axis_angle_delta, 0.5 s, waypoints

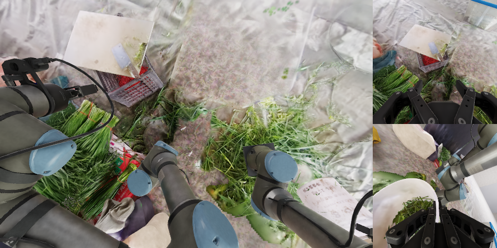R -238 -503 429, 35 74 -58, 69 21 69, 9. L 373 365 615, 48 2 -87, 1 -100 -1, 88. Camera 142 -17 1049, 13 11 -99, -14 -98 -13

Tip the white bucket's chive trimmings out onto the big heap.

right position: 0.6 4.8 -5.4; rotation: -0.12 -0.61 -0.78 56.1; gripper: 0.0
